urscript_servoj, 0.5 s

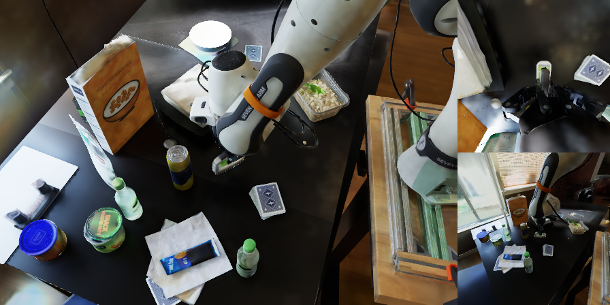R joints 23 33 -18 -131 32 161 -69, 510 7 47, 0 1 -100, -73 68 1, 20. Camera 416 534 856, 10 -55 -83, -99 -17 0
servoj([0.3979, 0.5836, -0.3113, -2.2849, 0.5648, 2.8090, -1.1961])
rq_move(195)

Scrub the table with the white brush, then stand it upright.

servoj([0.3473, 0.5953, -0.3288, -2.2808, 0.5531, 2.8053, -1.2224])
rq_move(255)
